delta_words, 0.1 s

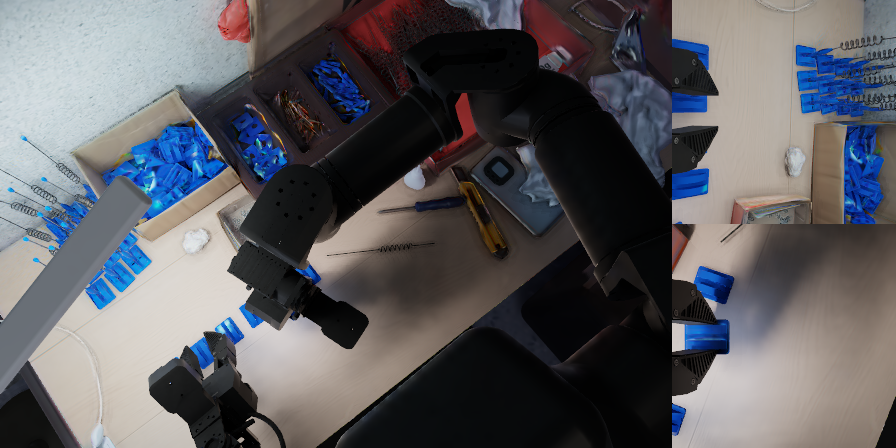R -78 901 86, 0 100 1, -53 1 -85, 23. L -205 872 15, -38 79 49, 79 0 62, 30. Camera 943, 0 97 23, 100 0 0

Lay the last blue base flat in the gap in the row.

R left 13 away 13 cw 14 close 11 L right 0 open 1
